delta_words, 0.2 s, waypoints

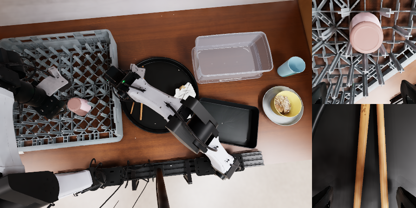R -81 754 208, 4 97 25, 99 -1 -14, 66. L -351 584 112, 0 100 -1, 78 -1 -62, 77. Camera 778, 0 98 19, 100 0 0

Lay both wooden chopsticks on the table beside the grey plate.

R right 6 down 5 near 4 tipnear 1 tipright 1 open 1 L up 1 tipaway 0 open 1
